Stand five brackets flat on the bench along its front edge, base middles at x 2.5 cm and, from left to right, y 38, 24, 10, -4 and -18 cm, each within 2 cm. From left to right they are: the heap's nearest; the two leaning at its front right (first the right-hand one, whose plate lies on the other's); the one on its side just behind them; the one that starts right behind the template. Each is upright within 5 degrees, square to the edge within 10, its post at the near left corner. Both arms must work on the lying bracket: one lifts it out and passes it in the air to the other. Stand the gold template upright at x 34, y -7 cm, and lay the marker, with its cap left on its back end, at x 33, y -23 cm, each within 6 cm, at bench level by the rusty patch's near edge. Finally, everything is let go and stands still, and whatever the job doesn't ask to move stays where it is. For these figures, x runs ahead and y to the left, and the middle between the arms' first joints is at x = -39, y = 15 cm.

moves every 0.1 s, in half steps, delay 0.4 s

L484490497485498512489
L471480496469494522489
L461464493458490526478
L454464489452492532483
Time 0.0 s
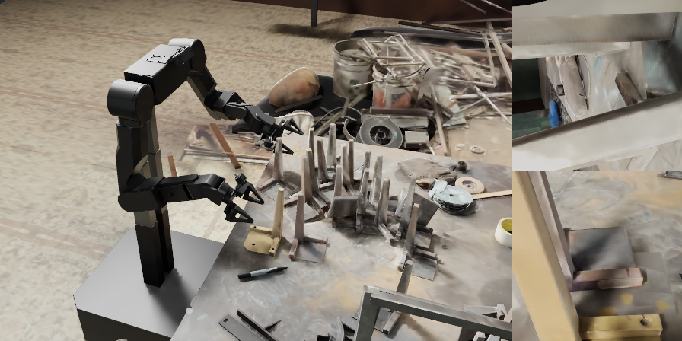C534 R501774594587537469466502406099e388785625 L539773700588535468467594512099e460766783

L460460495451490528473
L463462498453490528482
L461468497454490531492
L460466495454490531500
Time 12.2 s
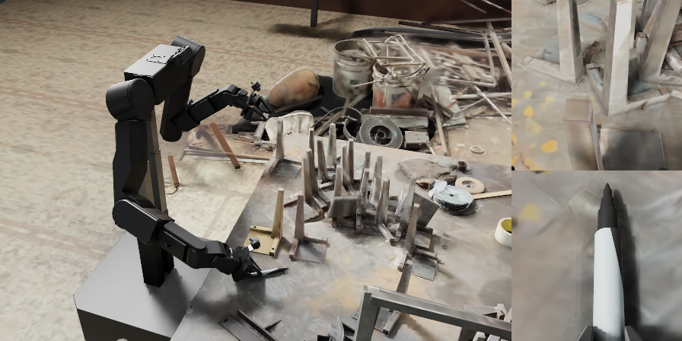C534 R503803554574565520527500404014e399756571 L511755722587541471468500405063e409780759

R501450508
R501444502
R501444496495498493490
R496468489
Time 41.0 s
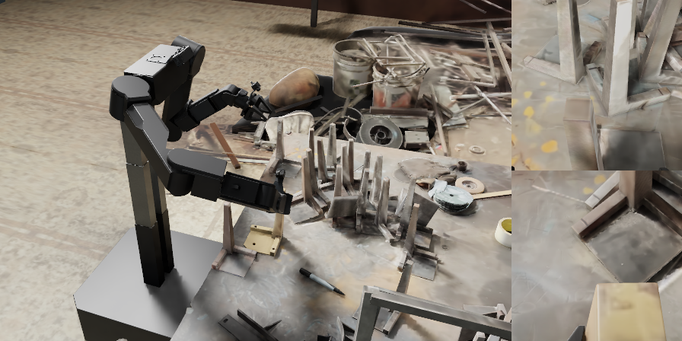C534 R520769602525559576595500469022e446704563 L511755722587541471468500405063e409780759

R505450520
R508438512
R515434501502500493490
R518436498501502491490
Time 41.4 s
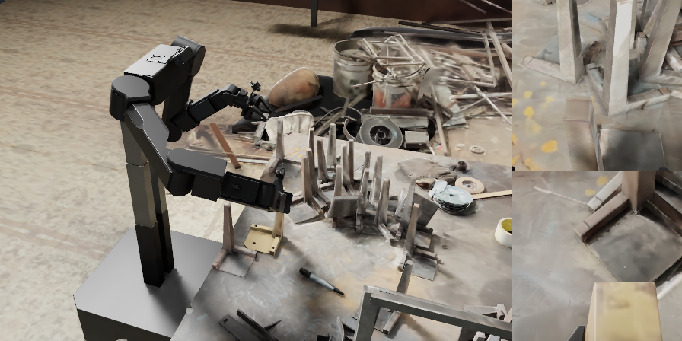C534 R520769604524560576595501469022e446704563 L511755722587541471468500405063e409780759

R514452493502502493490
R510462492502500493490
R512468487500502494490
R515466488502504493490
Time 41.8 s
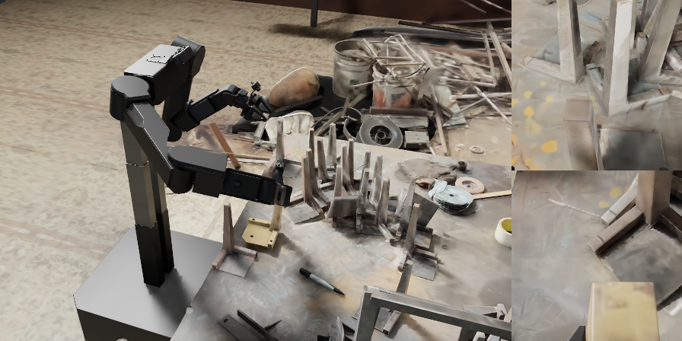C534 R519765608521561576596504471021e446701563 L511755722587541471468500405063e409780759

R514466486502506493490
R514466486502504493490
R510472488500502494490
R507482489
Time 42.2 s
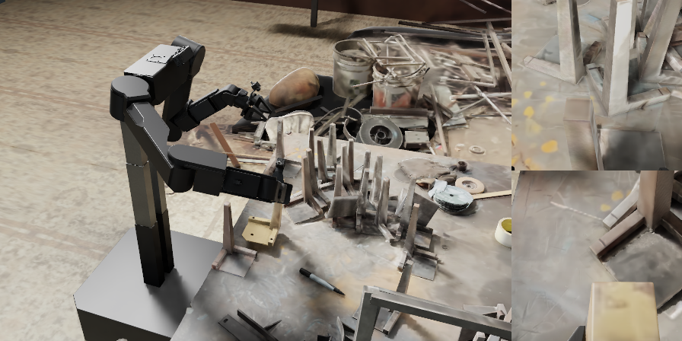C534 R519764609520561577596504472021e447700563 L511755722587541471468500405063e409780759

R504490492
R503492497
R503492501
R503494503
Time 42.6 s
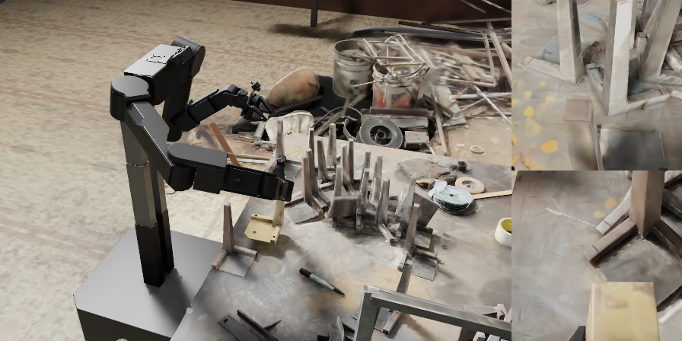C534 R520761608522560577596502471021e446699563 L511755722587541471468500405063e409780759

hold
hold
hold
hold
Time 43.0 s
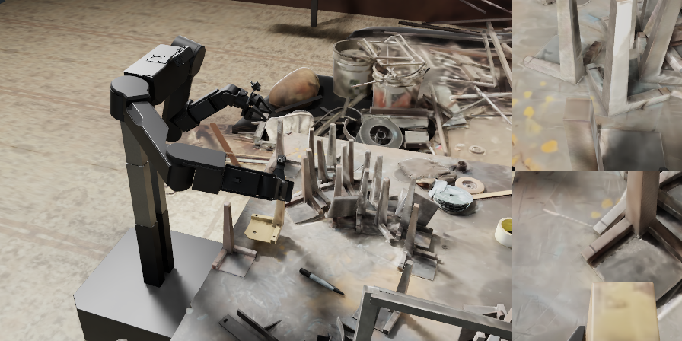C534 R520760607523560577595501470021e446699562 L511755722587541471468500405063e409780759

R524500479500518500490
R550500455500538500490
R559508428498552501490
R559518409495560504490
R551518412495560504490
R547522428497556503490
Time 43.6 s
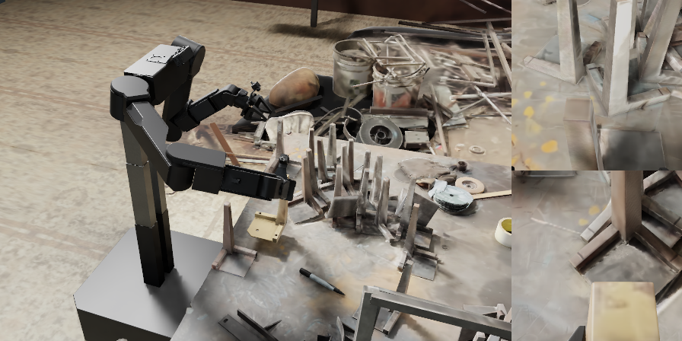C534 R525758607530558576593501462021e445699562 L511755722587541471468500405063e409780759

R539522448501552504490e482530492
R539520461503550503490e488534496
R542510464504552499490
R546504462500552500490
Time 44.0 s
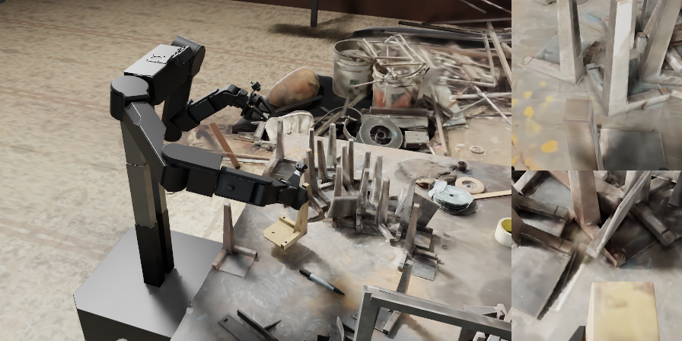C534 R540757590561559554567499426021e443699561 L511755722587541471468500405063e409780759

R548504468502550499490
R553510477502550499490
R559512485502548499490
R562510482502548499490
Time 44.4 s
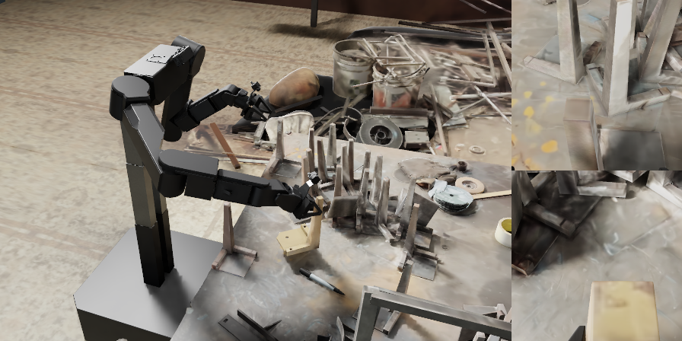C534 R549759576577559523529499404021e441703560 L511755722587541471468500405063e409780759

R558508467500550500490e566532553
R550508455500548500490e565528557
R538514459500542500490
R529516468499534503490
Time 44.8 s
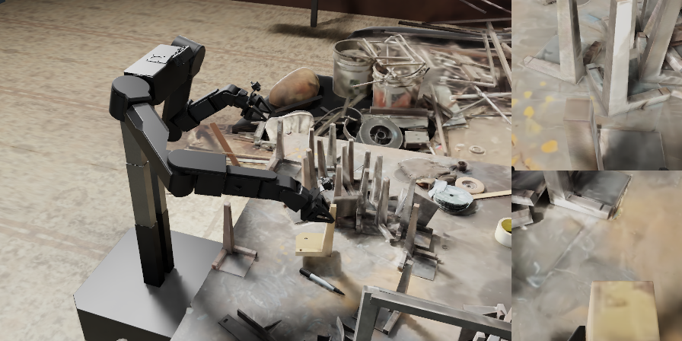C534 R559758566581558491489500401021e447706564 L511755722587541471468500405063e409780759

R523520481498522501490
R519524487497514499490
R507532491498506501490
R501542496
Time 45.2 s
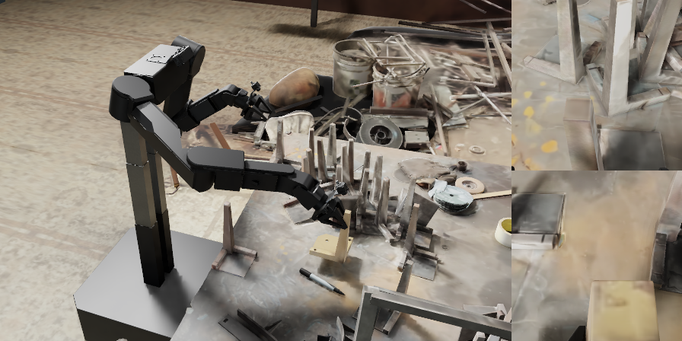C534 R568759558574559466458500409021e459709574 L511755722587541471468500405063e409780759

R496548499
R497548503
R501540510
R504536511
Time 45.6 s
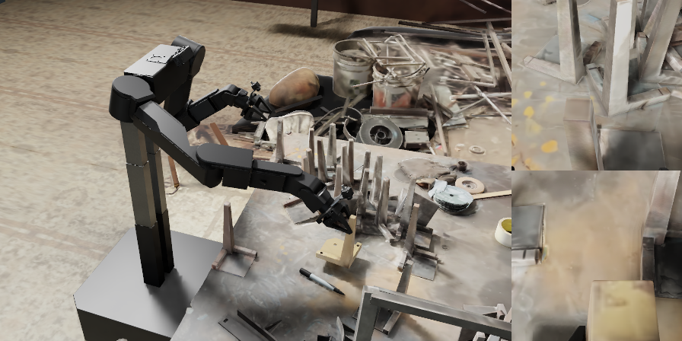C534 R571762556571558460451501413021e464711580 L511755722587541471468500405063e409780759

R503526509499500503540
R500518506499500503540
R498518507497500503536
R496522508498500505516
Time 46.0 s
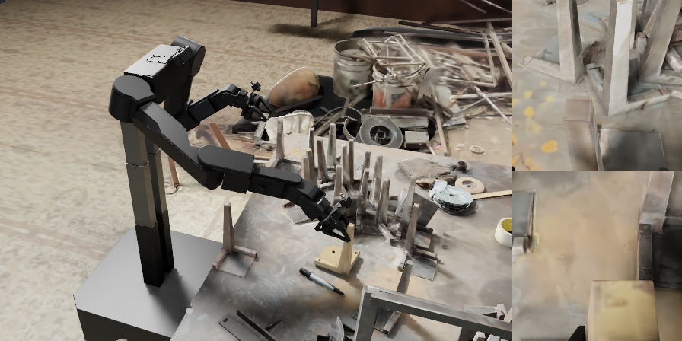C534 R570768555571558460450501413021e465713582 L511755722587541471468500405063e409780759

R497524510
R497522510
R496522508
R495516504
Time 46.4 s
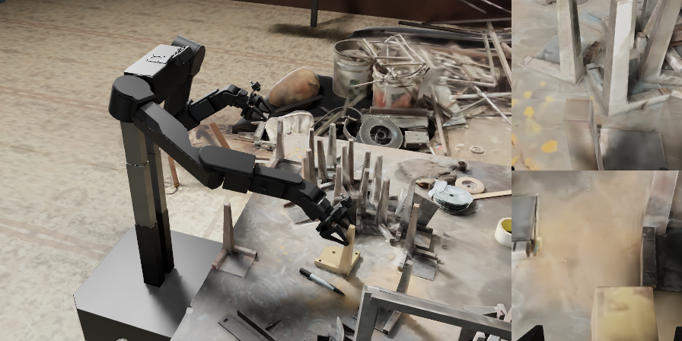C534 R571768555572557460450502413062e466714583 L511755722587541471468500405063e409780759

R494516500
R494514500
R496512499
R498506501
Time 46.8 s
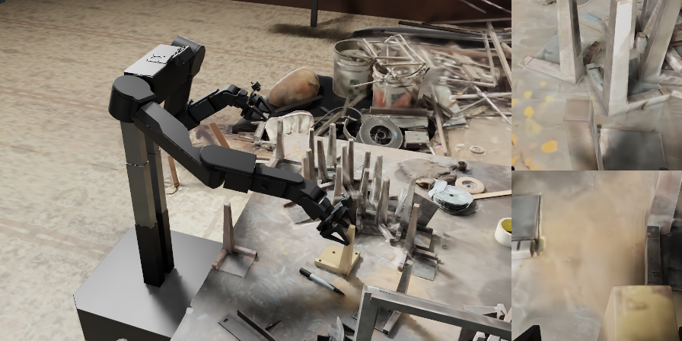C534 R572768556572557460450502413063e466714583 L511755722587541471468500405063e409780759

hold
hold
hold
R477482519500498500500
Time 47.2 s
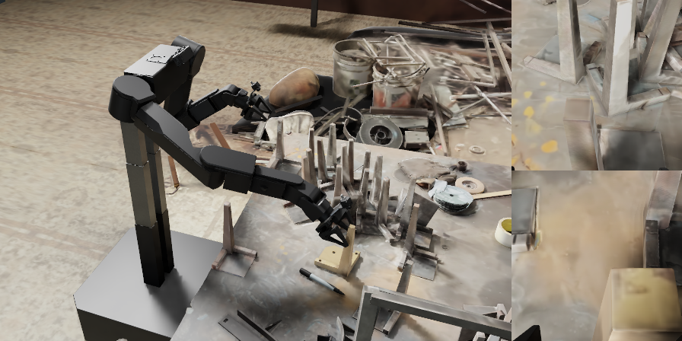C534 R571770556571558460450501413063e466715583 L511755722587541471468500405063e409780759

R453464534500496500500
R448456576501474496500
R445458590501466496500
R447472614501460497493
R451476624501460497492
